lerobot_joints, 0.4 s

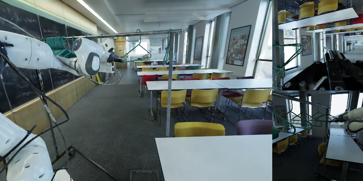R joints -7 -26 20 -131 5 179 5, 599 154 664, 94 13 -31, -13 99 1, 8. Camera -21 -535 731, 70 65 -29, 67 -74 -3
{"j1.pos": -7.1, "j2.pos": -25.9, "j3.pos": 19.7, "j4.pos": -131.1, "j5.pos": 4.9, "j6.pos": 179.0, "j7.pos": 4.7, "grip.pos": 9}

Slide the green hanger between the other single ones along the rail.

{"j1.pos": 8.4, "j2.pos": -28.0, "j3.pos": 12.4, "j4.pos": -133.7, "j5.pos": 6.4, "j6.pos": 178.3, "j7.pos": -1.1, "grip.pos": 0}
